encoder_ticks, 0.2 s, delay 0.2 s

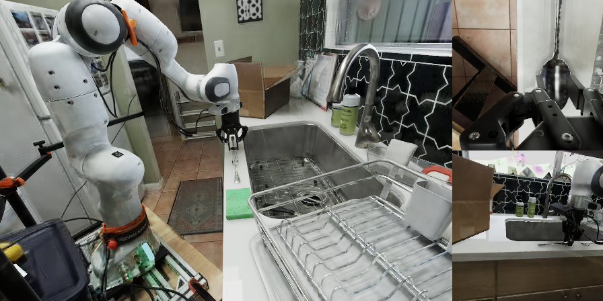R joints 12 -3 -12 -135 0 133 135, 495 5 270, 0 0 -100, 71 -70 0, 31. Camera -113 -626 683, 60 67 -44, 70 -70 -11
2190,2014,1912,509,2045,3556,3580,31

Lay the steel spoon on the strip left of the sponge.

2189,2023,1912,520,2043,3554,3584,0
